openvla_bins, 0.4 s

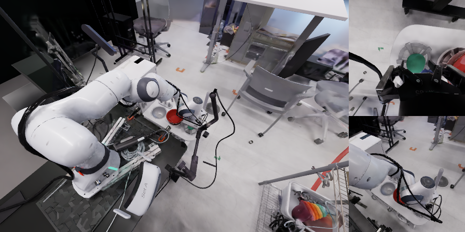R 147 89 1130, -2 57 82, -90 -37 23, 79. Camera 1035, 1 -56 -83

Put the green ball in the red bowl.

128 130 131 128 127 128 218
